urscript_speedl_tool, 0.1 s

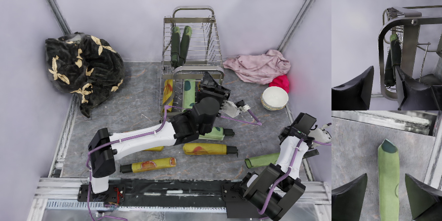R 520 864 312, 62 78 10, 16 -1 -99, 63. L 133 577 474, 34 1 94, -1 100 -1, 35. Camera 962, -2 86 51, 100 2 0

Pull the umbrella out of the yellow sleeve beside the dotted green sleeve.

speedl(in_tool([0.000, 0.000, 0.000, 0.00, 0.00, 0.00]), a=5) # right
rq_move(73) # right
speedl(in_tool([-0.009, 0.007, -0.039, -0.04, -0.03, 0.02]), a=5) # left
rq_move(152) # left
